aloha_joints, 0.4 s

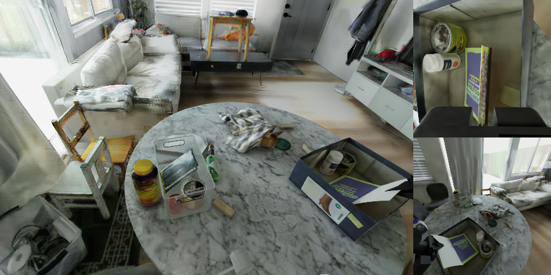R joints -55 76 64 -48 -13 51, 228 -205 152, 46 -28 -84, -85 15 -51, 1. Camera 295 453 604, 59 -51 -63, -61 -79 6
[-0.966, 1.319, 1.110, -0.837, -0.225, 0.890, 0.01]

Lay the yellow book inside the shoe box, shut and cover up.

[-0.792, 1.570, 1.380, -1.073, 0.107, 0.950, 0.00]
